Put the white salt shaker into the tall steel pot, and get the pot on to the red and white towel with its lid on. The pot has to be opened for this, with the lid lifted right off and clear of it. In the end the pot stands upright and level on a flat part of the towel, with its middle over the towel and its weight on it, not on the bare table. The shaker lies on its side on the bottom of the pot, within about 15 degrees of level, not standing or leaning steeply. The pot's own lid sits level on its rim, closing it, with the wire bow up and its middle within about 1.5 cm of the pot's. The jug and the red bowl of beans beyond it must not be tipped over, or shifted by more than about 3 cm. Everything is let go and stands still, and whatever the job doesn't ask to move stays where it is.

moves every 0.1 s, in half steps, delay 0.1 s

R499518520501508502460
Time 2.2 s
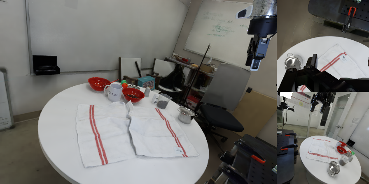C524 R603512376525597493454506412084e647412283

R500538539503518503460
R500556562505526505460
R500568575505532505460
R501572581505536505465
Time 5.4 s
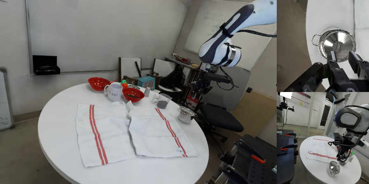C524 R603577439502600498400502491025e609435352

R494562531503510503500
R495554528503508503500
R496534524503508503500
R497526520503506503500
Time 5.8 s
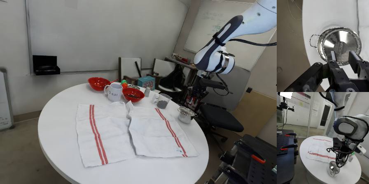C524 R602587441502600498400502495025e607441357

R495522517503504503500
R494520515503504503500
R494522513503504503500
R496522514503504503500
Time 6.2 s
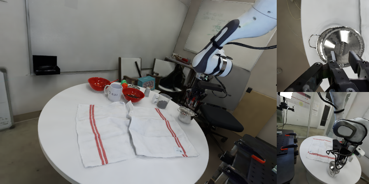C524 R602590442502600499400502495025e607444359

R496522514
R496520514
R496514514
R497508512
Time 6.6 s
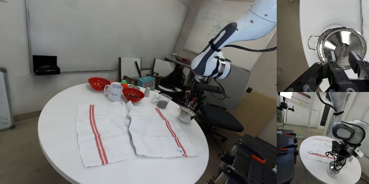C524 R602593442502600499400502496025e606446360

R497504512
R495502511
R495500511
R495500511
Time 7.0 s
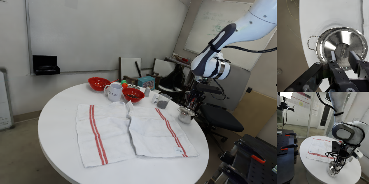C524 R602593442502600499400502496025e606446361

R497502510
R500502506
hold
hold
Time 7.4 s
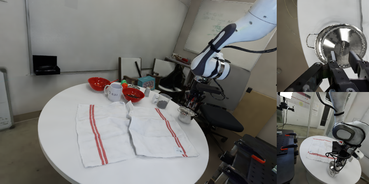C524 R602594443500600500400500497025e607446361

hold
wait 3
R497500497500506500500
R493500496500514500500
R489508493500522500500
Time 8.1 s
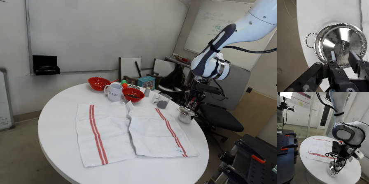C524 R602594444500600500400500500025e607447362

R488516492500524500500
R489516493501520498500
R495518495499512498500
R499518498499506498500
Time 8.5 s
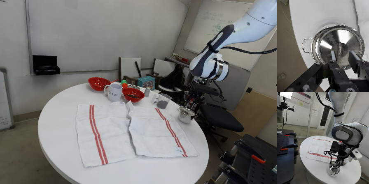C524 R600596442499600500400499509025e606448362

R500518500
R499520502
R499520502
R499516502
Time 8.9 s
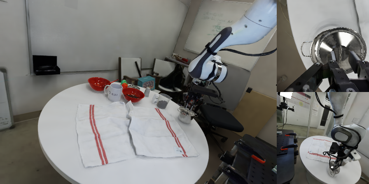C524 R600599442499600499401500510025e605449363

R499510502
R499504502
hold
hold
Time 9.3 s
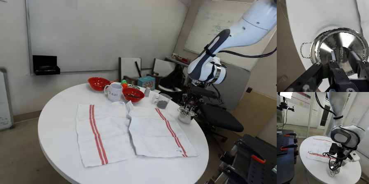C524 R600600443500600499401500510025e605451363

hold
hold
hold
R499500498501500498474
R499500498501500498474
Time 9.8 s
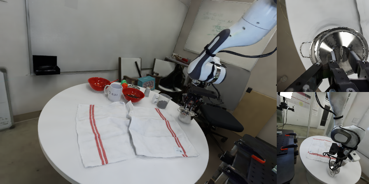C524 R600600443500600499401500511022e605451363

R501500498501500498478
R502500499501500498488
R506500500
R506500500
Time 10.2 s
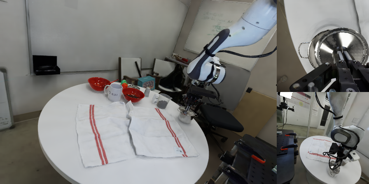C524 R599600443500600499401500511002e604451363

R504500499
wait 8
R501474498
R501450496
R506440469500488500498
